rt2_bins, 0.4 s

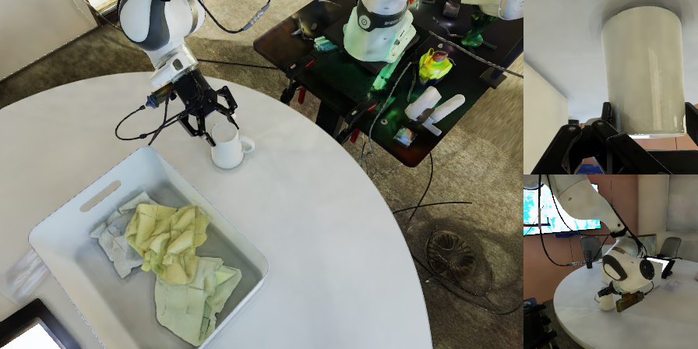R 513 -22 92, 0 79 -62, -100 0 -1, 68. Camera 745 374 773, -30 -34 -89, -75 67 0

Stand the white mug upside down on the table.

0 128 128 124 126 132 128 0
